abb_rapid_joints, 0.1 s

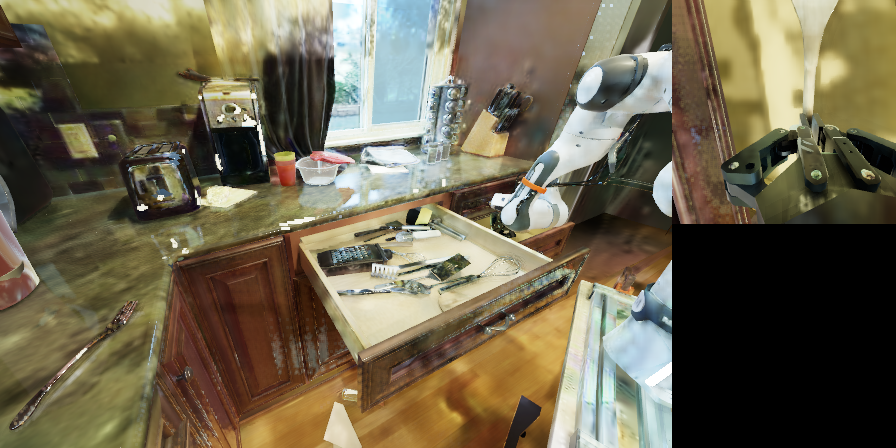R joints -59 54 1 -115 -16 198 -101, 377 -527 -240, 30 -34 -89, -78 45 -44, 11. Camera 205 602 336, 62 -62 -48, -72 -70 -3
MoveAbsJ [-59.3,53.9,1.5,-115.3,-15.6,198.0,-101.3], vmax, fine, tool0;
g_MoveTo 10.9;

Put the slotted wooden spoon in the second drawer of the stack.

MoveAbsJ [-74.3,65.0,15.6,-102.0,-26.7,189.6,-106.8], vmax, fine, tool0;
g_MoveTo 0.4;
